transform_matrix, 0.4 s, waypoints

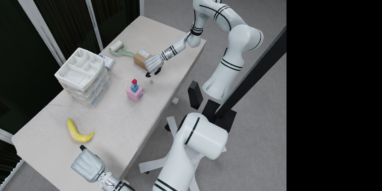R 357 -169 56, -19 12 -97, 48 88 1, 29, tips -16 94 116, -34 120 141, -33 83 87, -45 85 69, -60 80 59. L 303 403 181, 50 -31 -81, 85 1 53, 37, tips -11 93 120, 6 125 147, 14 81 85, 30 86 76, 47 83 69. Camera 31 413 915, 29 -42 -86, -83 -56 0
right matrix: -0.854 0.484 -0.193 0.357 0.470 0.875 0.118 -0.169 0.226 0.010 -0.974 0.056; gripper: 0.029; thumb: -0.016 0.094 0.116; index: -0.034 0.120 0.141; middle: -0.033 0.083 0.087; ring: -0.045 0.085 0.069; little: -0.060 0.080 0.059
left matrix: 0.157 0.850 0.504 0.303 0.952 0.005 -0.305 0.403 -0.262 0.527 -0.808 0.181; gripper: 0.037; thumb: -0.011 0.093 0.120; index: 0.006 0.125 0.147; middle: 0.014 0.081 0.085; ring: 0.030 0.086 0.076; little: 0.047 0.083 0.069

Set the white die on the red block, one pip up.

right matrix: -0.831 0.467 -0.303 0.356 0.439 0.885 0.159 -0.170 0.342 -0.001 -0.940 0.043; gripper: 0.035; thumb: -0.016 0.094 0.115; index: -0.034 0.119 0.141
left matrix: 0.156 0.850 0.503 0.303 0.952 0.005 -0.305 0.402 -0.262 0.527 -0.809 0.181; gripper: 0.043; index: 0.006 0.124 0.147
